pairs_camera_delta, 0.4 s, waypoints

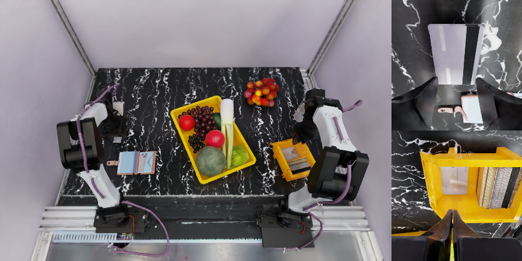R 397 45 942, 25 44 87, 24 84 -49, 0. L -343 34 1066, 1 32 95, 100 2 -1, 53. Camera 963, -1 -50 -86

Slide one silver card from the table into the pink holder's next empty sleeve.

R: position x=+0 y=+0 z=+0 rotation rx=+0.0 ry=+0.0 rz=-0.4 | L: position x=+1 y=+12 z=+8 rotation rx=-1.8 ry=+0.2 rz=-0.1 grip=+15
